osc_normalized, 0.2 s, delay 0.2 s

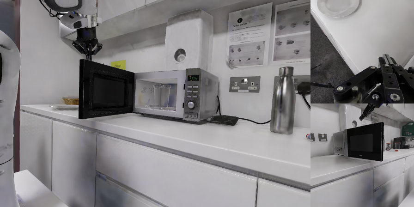R 383 256 281, 43 55 -71, 79 -62 0, 0. Camera -36 -454 120, 80 59 -4, 59 -80 4

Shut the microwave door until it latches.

[-0.019, -0.098, -0.077, 0.002, -0.002, -0.041, 0.99]
